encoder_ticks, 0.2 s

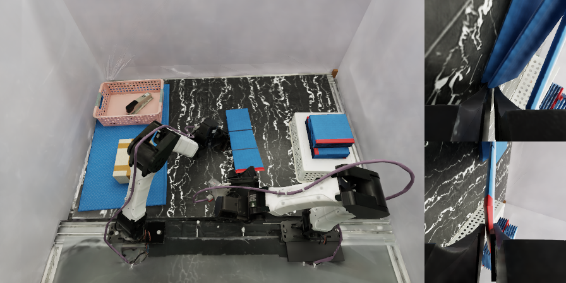R joints 85 79 41 -32 66 -22, 175 -99 146, 92 8 -38, 38 4 92, 8. L joints -38 126 61 29 7 -88, 390 -59 10, 59 -58 -57, 42 -38 82, 0. Camera -200 -12 960, 52 4 -85, 0 -100 -5
3019,2951,2516,1689,2797,1801,8,1618,3477,2746,2384,2127,1051,0

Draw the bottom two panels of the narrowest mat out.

3046,2995,2489,1706,2807,1865,0,1676,3526,2863,2325,2145,1076,0
